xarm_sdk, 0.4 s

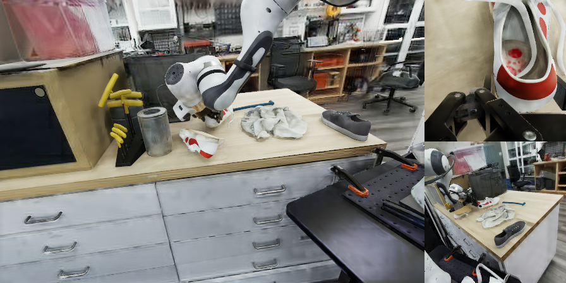R 699 250 39, 48 -52 -71, -74 -68 -1, 67. Camera -88 593 384, 81 -35 -47, -43 -90 -7
arm.set_servo_cartesian([698.8, 249.9, 39.5, -179.5, -45.1, -47.7])
arm.set_gripper_position(646)

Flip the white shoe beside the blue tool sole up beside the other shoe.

arm.set_servo_cartesian([696.6, 242.0, 57.6, -179.9, -47.2, -48.0])
arm.set_gripper_position(254)
